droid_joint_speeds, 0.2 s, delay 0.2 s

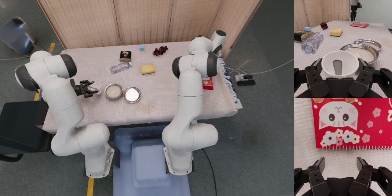R joints 1 53 -32 -86 33 129 99, 642 -542 45, -1 1 -100, 10 99 1, 64. L joints 15 35 23 -131 -79 90 121, 447 313 80, 37 -89 -27, -92 -38 0, 68. Camera -193 -47 1116, 46 -1 -89, -3 -100 0

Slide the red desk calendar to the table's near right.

[-0.02, 0.07, 0.02, 0.03, 0.03, 0.04, 0.03, 0.25, 0.00, 0.00, 0.00, 0.00, 0.00, 0.00, 0.00, 0.20]
